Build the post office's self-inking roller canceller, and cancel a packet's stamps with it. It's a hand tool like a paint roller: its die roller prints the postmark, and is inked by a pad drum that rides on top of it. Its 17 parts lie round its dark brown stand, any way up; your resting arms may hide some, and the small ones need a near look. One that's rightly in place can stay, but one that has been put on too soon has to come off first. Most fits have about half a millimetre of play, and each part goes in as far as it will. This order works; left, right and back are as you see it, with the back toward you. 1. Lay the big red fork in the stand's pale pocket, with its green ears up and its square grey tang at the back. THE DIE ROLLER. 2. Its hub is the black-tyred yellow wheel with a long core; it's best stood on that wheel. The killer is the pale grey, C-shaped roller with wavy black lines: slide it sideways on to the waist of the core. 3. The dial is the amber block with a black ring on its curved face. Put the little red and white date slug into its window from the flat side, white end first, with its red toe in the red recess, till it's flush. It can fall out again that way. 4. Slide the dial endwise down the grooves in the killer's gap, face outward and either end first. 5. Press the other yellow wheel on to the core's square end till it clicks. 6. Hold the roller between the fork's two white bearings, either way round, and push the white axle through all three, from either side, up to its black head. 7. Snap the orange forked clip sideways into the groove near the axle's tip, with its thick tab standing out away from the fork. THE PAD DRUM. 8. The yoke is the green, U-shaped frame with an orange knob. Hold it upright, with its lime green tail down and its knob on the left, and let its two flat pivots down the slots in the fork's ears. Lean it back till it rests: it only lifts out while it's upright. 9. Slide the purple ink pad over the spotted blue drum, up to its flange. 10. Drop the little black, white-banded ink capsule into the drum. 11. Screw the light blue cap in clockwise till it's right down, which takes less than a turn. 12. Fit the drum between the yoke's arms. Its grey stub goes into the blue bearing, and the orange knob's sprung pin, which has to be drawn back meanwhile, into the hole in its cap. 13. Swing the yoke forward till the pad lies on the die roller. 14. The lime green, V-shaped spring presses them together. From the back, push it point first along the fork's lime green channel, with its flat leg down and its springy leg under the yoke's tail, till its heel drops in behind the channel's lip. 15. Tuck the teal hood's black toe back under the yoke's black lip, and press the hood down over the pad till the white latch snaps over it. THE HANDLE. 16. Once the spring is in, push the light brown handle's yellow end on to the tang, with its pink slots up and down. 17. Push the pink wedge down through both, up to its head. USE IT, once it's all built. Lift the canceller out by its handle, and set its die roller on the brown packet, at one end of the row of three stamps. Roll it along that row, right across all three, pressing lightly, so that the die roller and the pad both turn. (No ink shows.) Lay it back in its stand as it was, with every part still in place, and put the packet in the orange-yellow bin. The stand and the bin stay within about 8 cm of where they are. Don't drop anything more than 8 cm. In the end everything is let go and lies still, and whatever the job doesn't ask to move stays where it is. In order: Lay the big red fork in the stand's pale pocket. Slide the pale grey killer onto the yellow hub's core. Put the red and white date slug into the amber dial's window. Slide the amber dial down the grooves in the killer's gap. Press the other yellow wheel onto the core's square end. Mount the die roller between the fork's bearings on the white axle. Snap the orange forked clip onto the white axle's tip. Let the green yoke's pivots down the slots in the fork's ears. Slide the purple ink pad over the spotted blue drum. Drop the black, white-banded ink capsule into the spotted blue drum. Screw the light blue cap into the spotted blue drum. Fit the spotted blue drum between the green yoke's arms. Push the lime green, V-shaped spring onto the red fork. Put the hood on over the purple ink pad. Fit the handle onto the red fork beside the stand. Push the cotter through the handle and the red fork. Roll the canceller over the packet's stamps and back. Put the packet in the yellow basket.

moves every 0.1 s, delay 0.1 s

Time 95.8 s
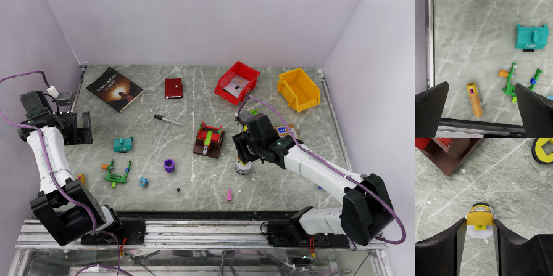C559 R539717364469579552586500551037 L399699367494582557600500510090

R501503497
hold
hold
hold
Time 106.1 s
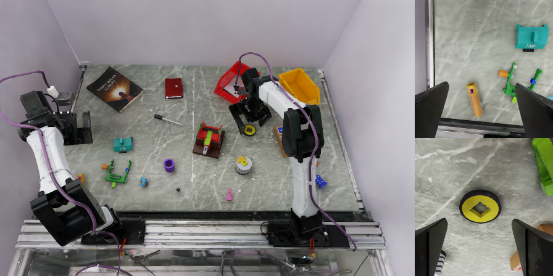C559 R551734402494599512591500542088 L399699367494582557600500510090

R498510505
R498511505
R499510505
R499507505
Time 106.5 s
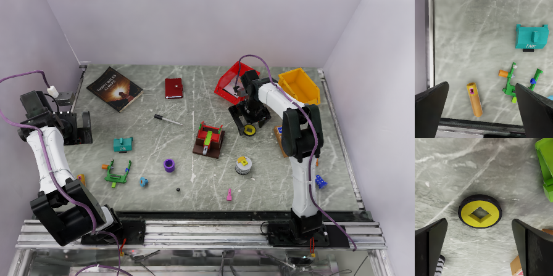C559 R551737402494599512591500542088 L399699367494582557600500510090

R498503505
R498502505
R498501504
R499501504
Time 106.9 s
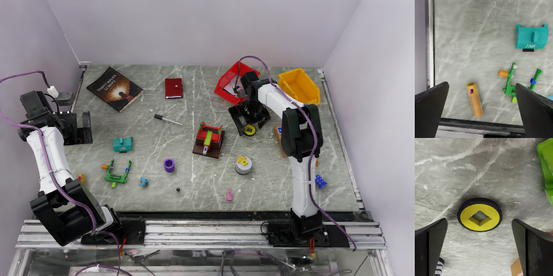C559 R551737403494599513591500542088 L399699367494582557600500510090

R499501503
R499501502
hold
hold
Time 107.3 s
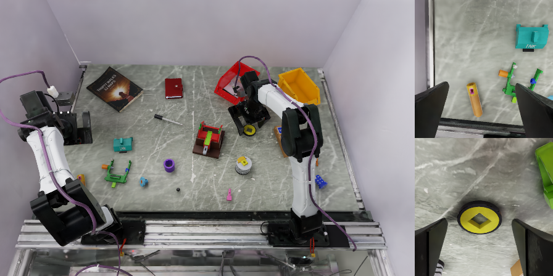C559 R551738404494599514591500542088 L399699367494582557600500510090

hold
R501500499500501500460
R501500499500501500460
R501500500500501500460
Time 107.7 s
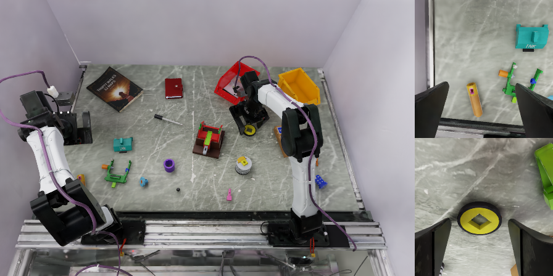C559 R551738403493599514591500542056 L399699367494582557600500510090

R500499500500501500460
R500499500500500500460
R500499500500500500460
R500489500
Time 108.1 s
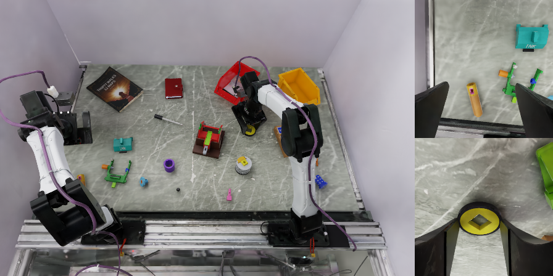C559 R551738403493599514591500542056 L399699367494582557600500510090

R500480500
R499466494500497500490
R497453489501493500490
R494446478502485500490
R491440467503478501490
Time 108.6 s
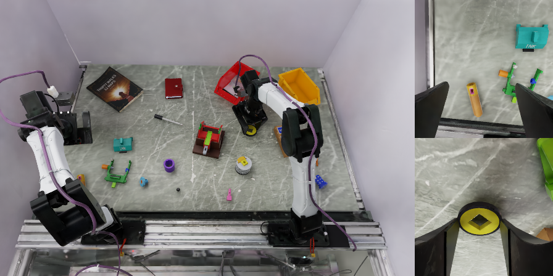C559 R552734400495599510590501543056 L399699367494582557600500510090

R487440460504471501490
R486448453503468501490
R490466463501475501490
R492476463500474500490
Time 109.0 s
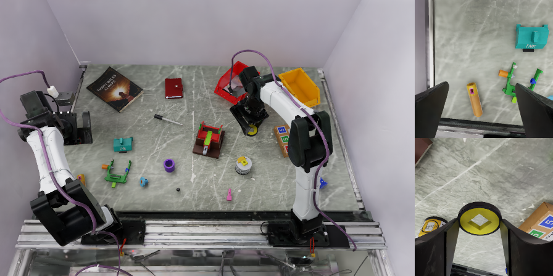C559 R547719390491599512578499562056 L399699367494582557600500510090

R492480462500473500490
R491480455500470500490
R487475452501467501490
R486476453502467502490
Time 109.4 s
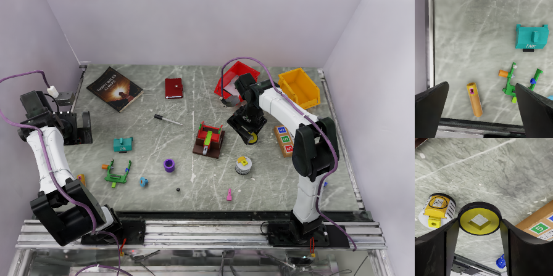C559 R545717379490599508562500578056 L399699367494582557600500510090

R488482454502467502490
R490492456501469502490
R491498461500471502490
R492500471501476502490
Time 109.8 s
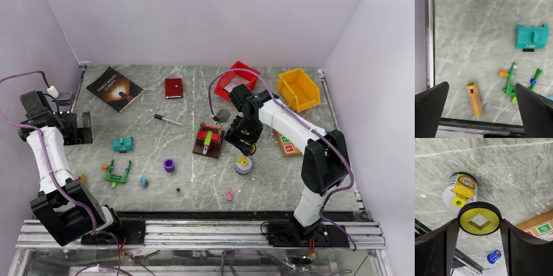C559 R543716365489599504539501592056 L399699367494582557600500510090

R492503482502482503490
R493505490503486503490
R493505494503489504490
R493501496503491504490
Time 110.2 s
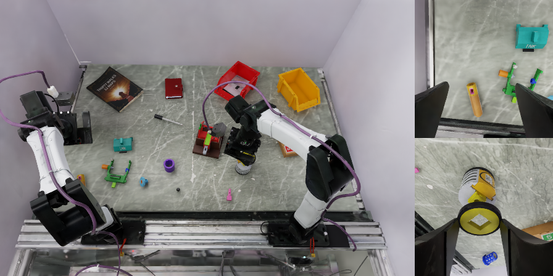C559 R542720360490599501528502596056 L399699367494582557600500510090

R492499498503493504490
R492498499503494504490
R493500499503494504490
R494501499503495504490
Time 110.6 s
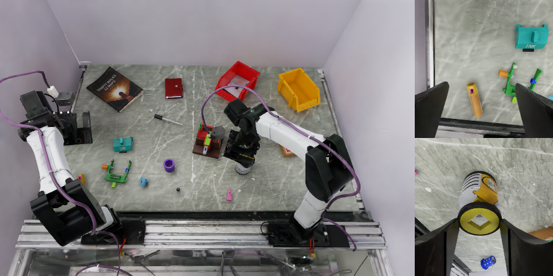C559 R542722360489599502527501596056 L399699367494582557600500510090

R494502499502495504490
R494499499502495504490
R494496500502495504490
R494494499502495503490
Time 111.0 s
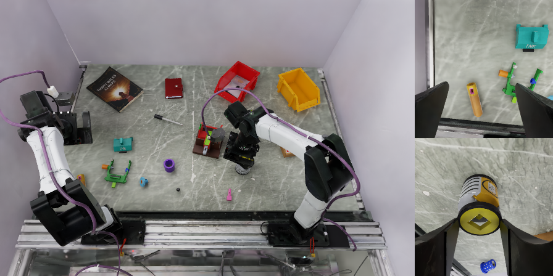C559 R542724360488599502526501596056 L399699367494582557600500510090

R495494499502495503490
R495494498502495503490
R495494498502495503490
R496494498501495503490
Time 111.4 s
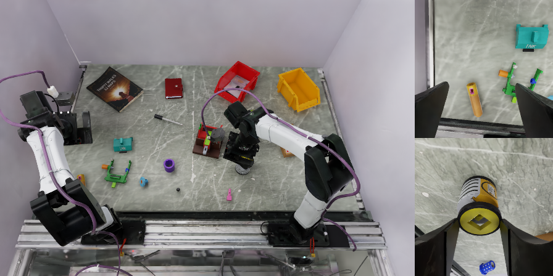C559 R541724360488599503525500597056 L399699367494582557600500510090

R496494499501497502490
R498496499
hold
hold
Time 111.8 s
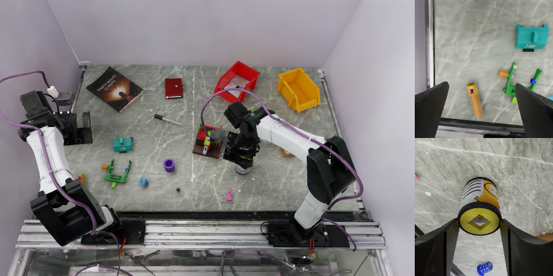C559 R540723360486599503522500598056 L399699367494582557600500510090

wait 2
R500502500
R500505500
R500508501
R500510500
R500513500
R501514500
R500512501
